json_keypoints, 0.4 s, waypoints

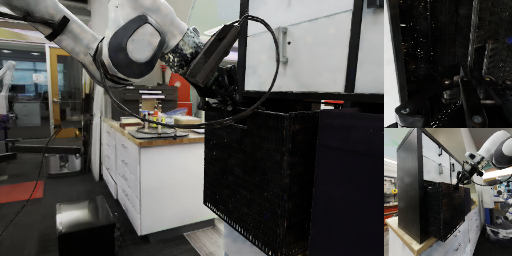R 638 21 354, 79 -1 -62, -62 0 -79, 9. Camera 244 -477 395, 48 87 -15, 88 -48 3
{"arm": {"points": [543.8, 22.1, 427.9, 647.1, 20.7, 365.2, 629.0, 20.8, 342.2]}}

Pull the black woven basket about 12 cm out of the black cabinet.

{"arm": {"points": [547.4, 20.3, 430.5, 648.1, 18.6, 364.5, 635.8, 18.7, 348.8]}}
